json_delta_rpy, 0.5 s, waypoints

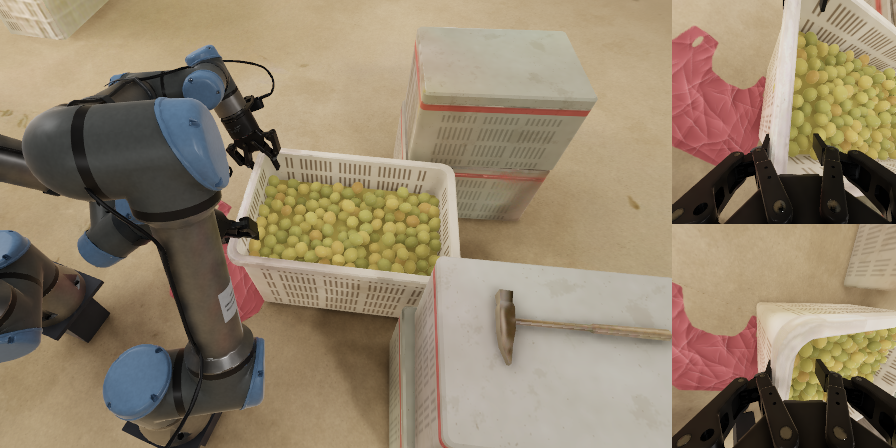R 546 -23 280, -2 -48 -88, 51 -76 40, 57. L 346 -123 286, 48 -12 -87, 52 -76 39, 57. Camera 42 -585 1073, 48 32 -82, 56 -83 0

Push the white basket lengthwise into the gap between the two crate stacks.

{"right": {"position": {"x": 4.7, "y": -8.2, "z": 8.5}, "rotation": {"roll": -0.3, "pitch": -0.5, "yaw": 0.1}, "grip": 0.64}, "left": {"position": {"x": 3.6, "y": -5.2, "z": 7.4}, "rotation": {"roll": -0.7, "pitch": -0.6, "yaw": -0.2}, "grip": 0.64}}
